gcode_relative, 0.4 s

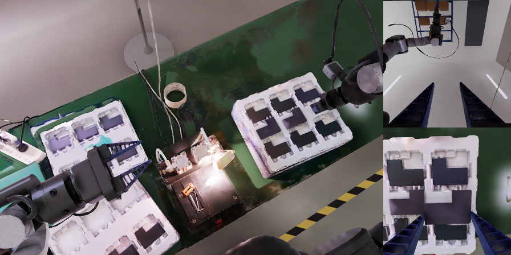R 329 -584 162, 26 -1 -97, -9 -100 -1, 79. L 381 14 419, 1 -100 0, 100 1 0, 47. Camera 193 -5 997, 31 -17 -94, -47 -88 0

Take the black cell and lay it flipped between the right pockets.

T1 G91 G1 X-1.1 Y-5.6 Z-13.4 A0.0 B0.0 C0.0 S68.1
T2 G91 G1 X0.0 Y0.0 Z0.0 A0.0 B0.0 C0.0 S46.3
